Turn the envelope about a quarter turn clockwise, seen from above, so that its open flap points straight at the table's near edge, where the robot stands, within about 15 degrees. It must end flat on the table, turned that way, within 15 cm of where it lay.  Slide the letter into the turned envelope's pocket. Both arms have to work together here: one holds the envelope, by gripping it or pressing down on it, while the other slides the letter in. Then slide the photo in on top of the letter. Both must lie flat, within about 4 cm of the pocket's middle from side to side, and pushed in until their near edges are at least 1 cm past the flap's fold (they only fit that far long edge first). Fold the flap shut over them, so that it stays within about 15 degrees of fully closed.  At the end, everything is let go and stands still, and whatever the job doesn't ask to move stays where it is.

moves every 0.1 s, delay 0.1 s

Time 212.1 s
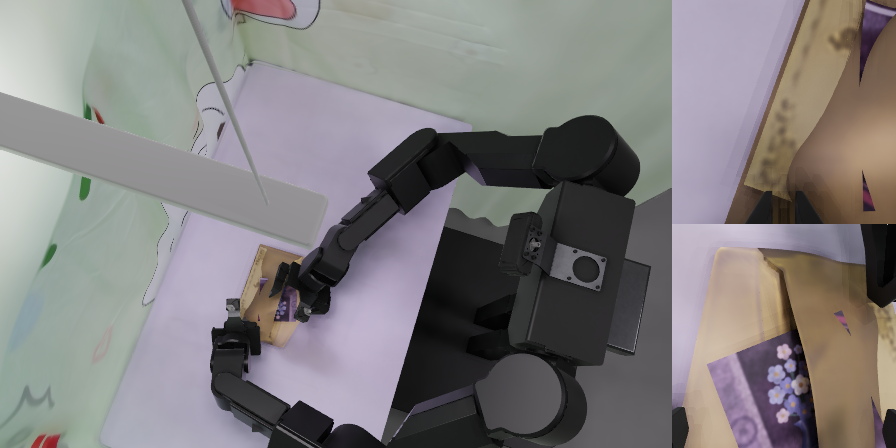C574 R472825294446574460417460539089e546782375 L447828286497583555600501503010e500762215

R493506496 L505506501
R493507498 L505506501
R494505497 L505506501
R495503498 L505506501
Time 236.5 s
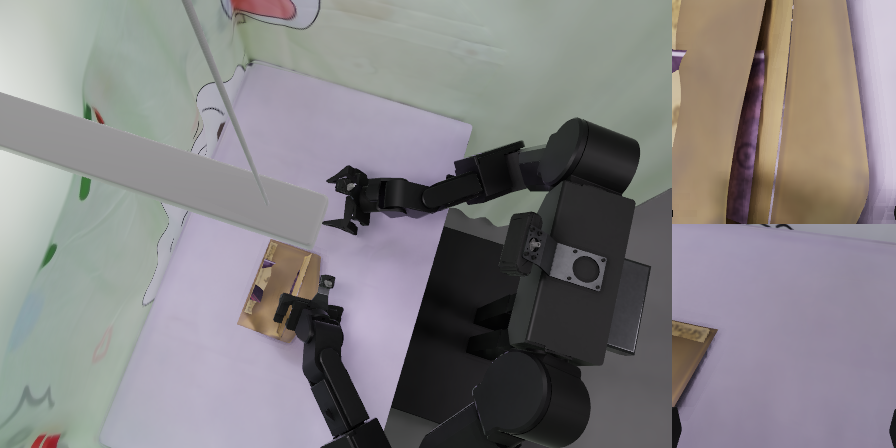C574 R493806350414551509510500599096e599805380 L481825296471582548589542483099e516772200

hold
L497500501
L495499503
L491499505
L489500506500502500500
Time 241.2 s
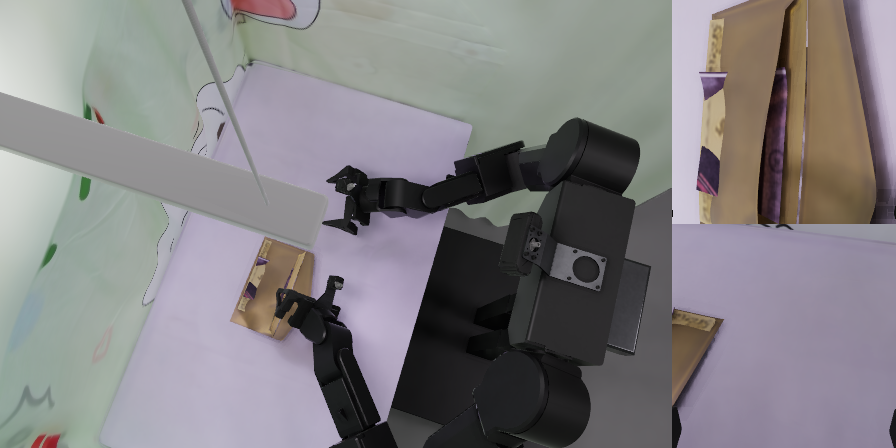C574 R493806350414551509510500599096e599805380 L477823299454570555574564480099e518773199

L488499505
L489497504
L491496503
L492493503
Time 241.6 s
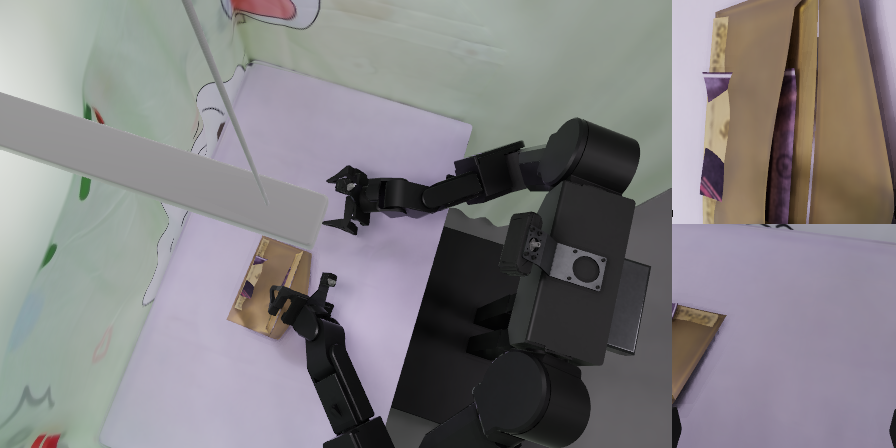C574 R493806350414551509510500599096e599805380 L473822300454570554574564480099e516773201

L493490504
L491489504
L490489505e498501504
L492491503e499501503
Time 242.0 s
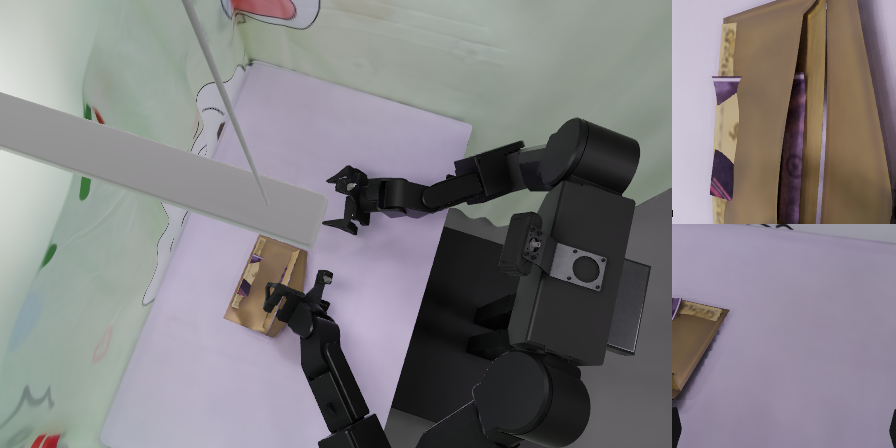C574 R493806350414551509510500599096e599805380 L471820302455571555574564478099e514772202

L492491503
L495494500
L495495500
L497496500
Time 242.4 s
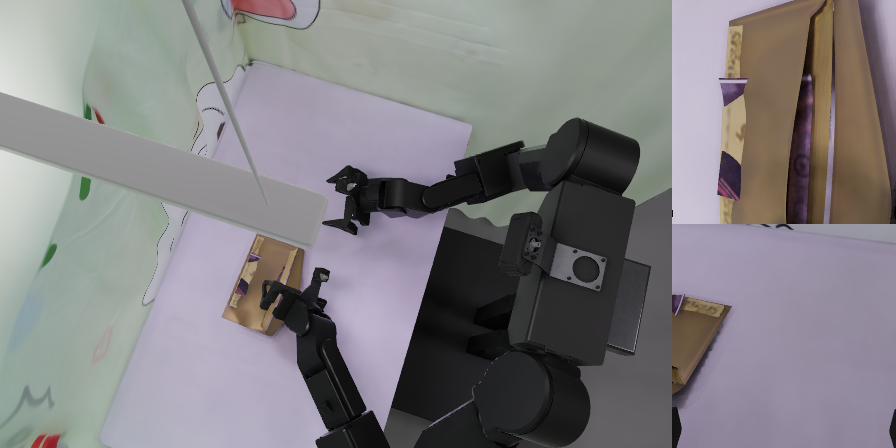C574 R493806350414551509510500599096e599805380 L470818302455570555574564479099e514772203

L498496500
L497496500
L498496501
L498497500
L499498501
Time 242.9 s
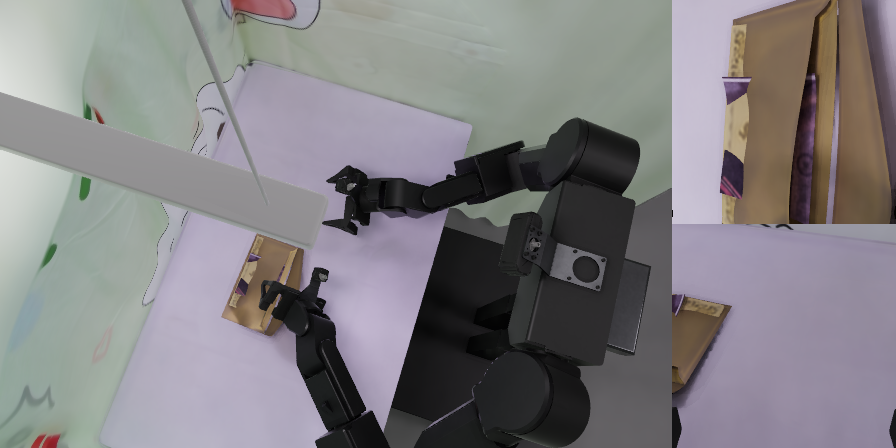C574 R493806350414551509510500599096e599805380 L469818302455570555574564480099e514772203

hold
hold
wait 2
L498499501
L496498502
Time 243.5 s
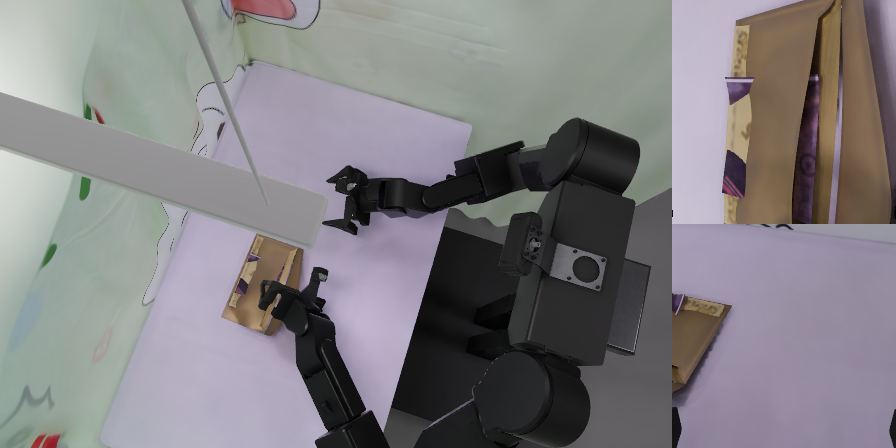C574 R493806350414551509510500599096e599805380 L469818303455570555574564480099e513772203

L491497503
L489496503500500499500
L486497503500500497500
L485497503499500496500
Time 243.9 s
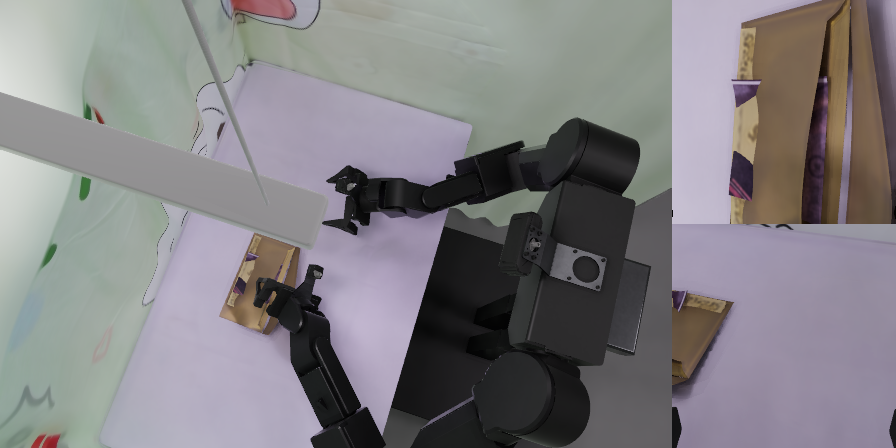C574 R493806350414551509510500599096e599805380 L466816304457571556575562479099e511771205

L483499503498499495500
L483499504498499494500
L482501504497499493500
L482503502497498493500
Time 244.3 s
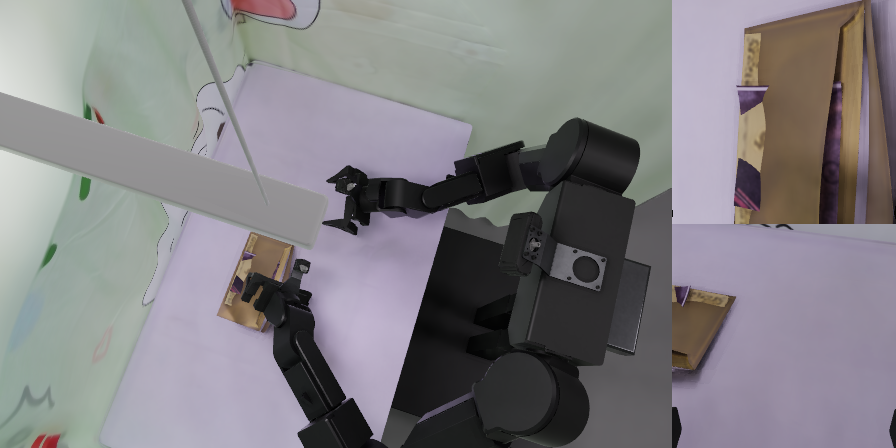C574 R493806350414551509510500599096e599805380 L461815307464576554581554477099e507769210

L487503500498498495500
L490505499498499496500
L492505499498500496500
L491503501498499496500
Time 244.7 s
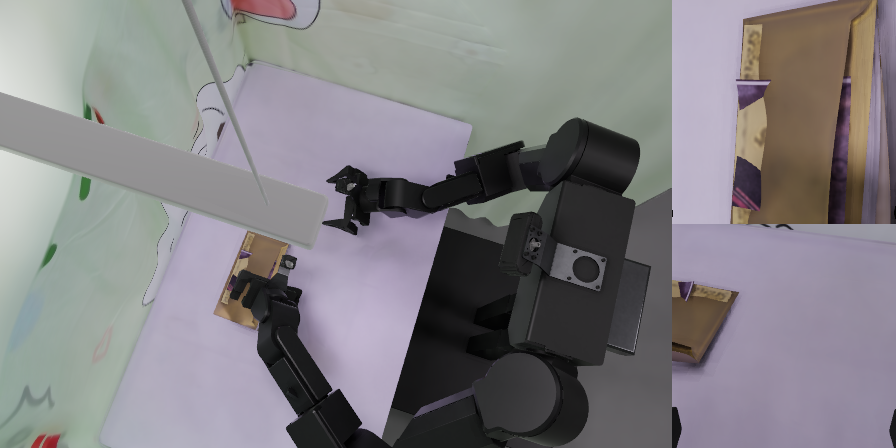C574 R493806350414551509510500599096e599805380 L456815307469580552585548477099e503766214

L492503502498499496500
L493506501498500495500
L493506500498500495500
L494505498498499497500
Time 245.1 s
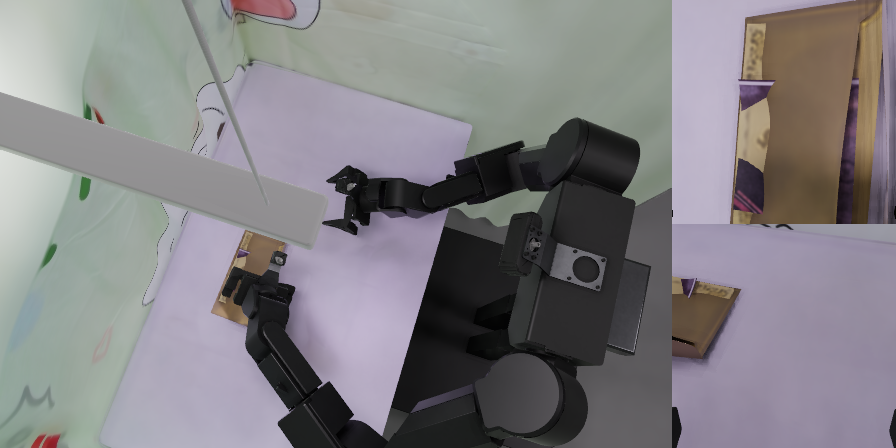C574 R493806350414551509510500599096e599805380 L453815308473582551587543477099e501765217

L498504499
L502505499
L502504499
L502504499
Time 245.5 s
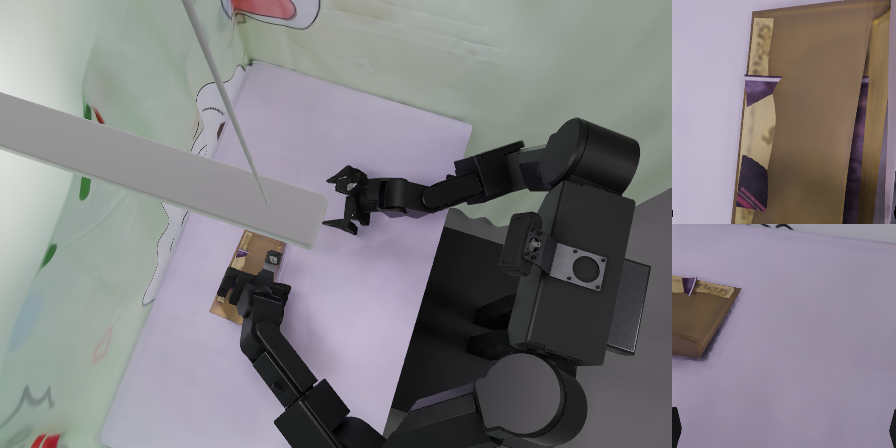C574 R493806350414551509510500599096e599805380 L452816308473582550588542478099e500765218

L502504499
L502504500
L502504500
L502503499
L501502499
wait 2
L498501501
L495500503
L490499507
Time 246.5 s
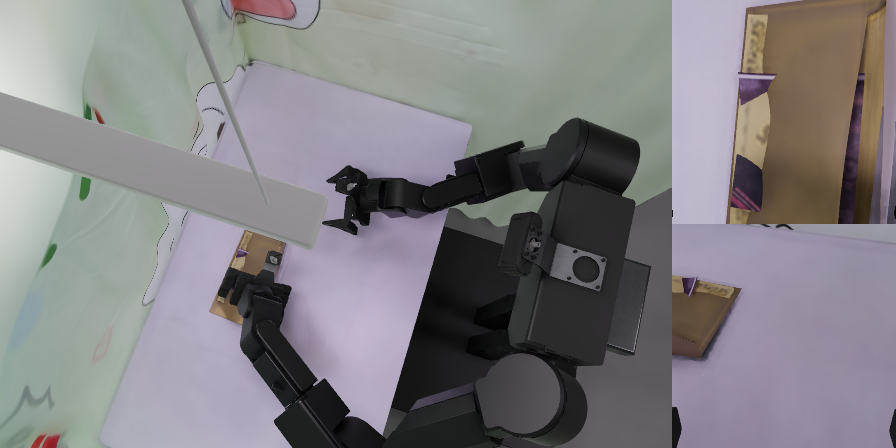C574 R493806350414551509510500599096e599805380 L453817308474583550588541477099e500764219

L485497510
L481496510
L481499508500500501500
L482502505
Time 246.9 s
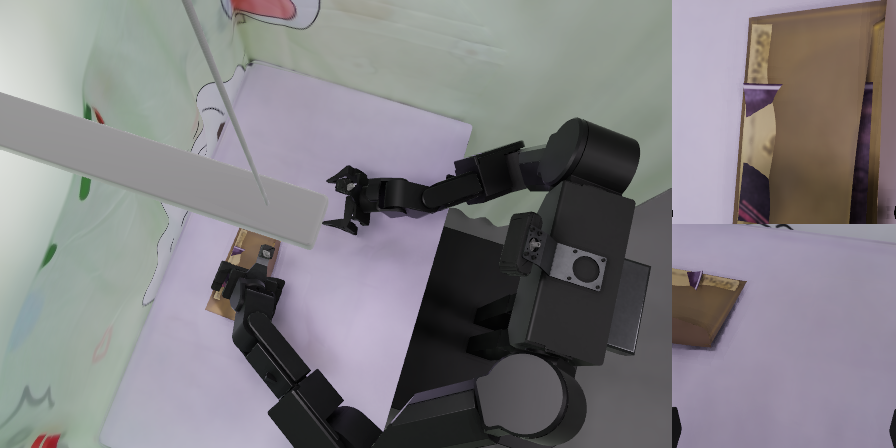C574 R493806350414551509510500599096e599805380 L447816312475582551588542477099e498763224

L482504503
L488503501
L491505501
L493506501
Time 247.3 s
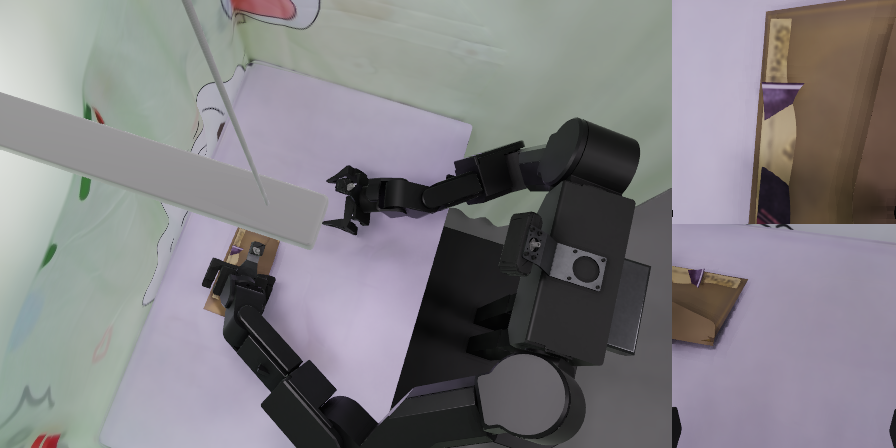C574 R493806350414551509510500599096e599805380 L443818313475582551588542477099e496762228

L493506502
L494504501
L495504501
L496505501
